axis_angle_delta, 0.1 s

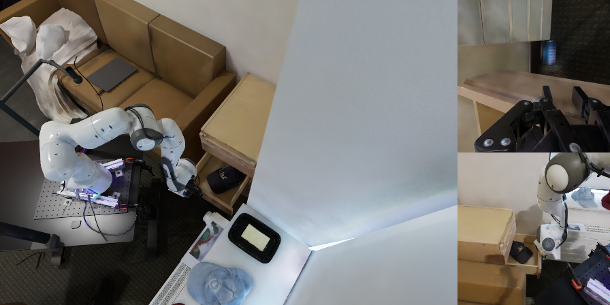R 476 -2 -240, 41 -33 -85, -67 53 -52, 30. Camera 622 -485 1258, 4 45 -89, 100 -7 0

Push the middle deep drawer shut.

position: 3.1 4.5 -0.3; rotation: 0.42 -0.82 0.39 8.2; gripper: 3.0
